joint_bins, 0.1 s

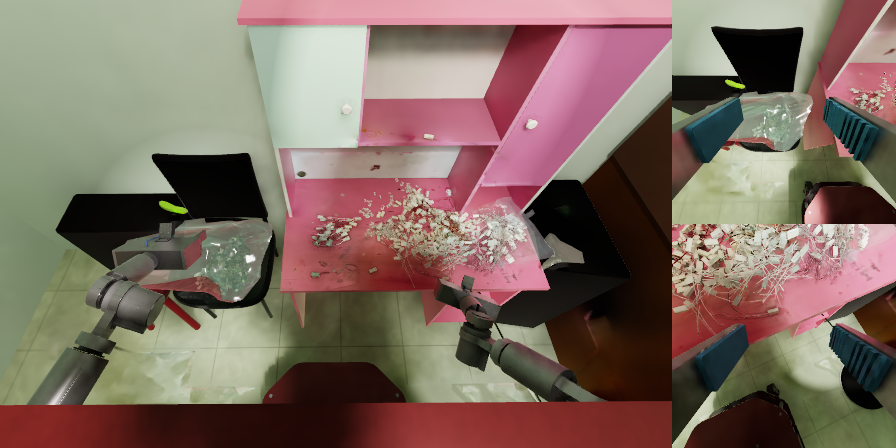R joints 112 -93 43 26 -33 -35 -83, 398 -363 95, 52 -23 -82, -41 -91 0, 74. L joints -78 -89 106 -102 18 44 -23, 468 371 291, 74 0 -67, 0 -100 1, 74. Torso joints 333. Base. Camera 60 -1 986, 54 -1 -84, -1 -100 0

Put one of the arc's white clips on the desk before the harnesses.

128 128 128 128 128 128 128 255 128 128 128 128 128 128 128 255 128 131 126 130
